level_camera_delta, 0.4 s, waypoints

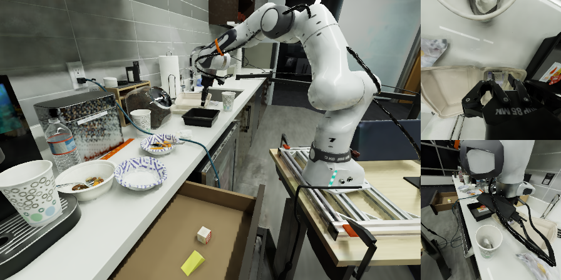R -46 321 1202, -20 98 0, -8 -2 -100, 44. Camera 377, 0 43 90, 100 0 0

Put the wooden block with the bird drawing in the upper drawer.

R488524508502500501501
